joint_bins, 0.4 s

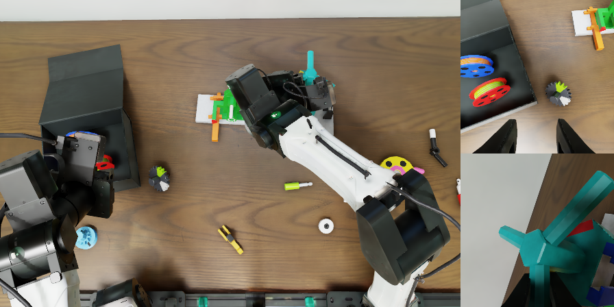R joints 36 112 83 -25 56 102, 457 -93 196, 75 -48 -45, -63 -32 -71, 13. L joints 19 50 58 -61 19 24, 234 277 260, 65 -10 -75, -16 -99 -1, 27. Camera 42 40 915, 33 2 -94, 0 -100 -2

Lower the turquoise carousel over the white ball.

128 127 128 129 128 128 0 128 128 128 128 128 128 75
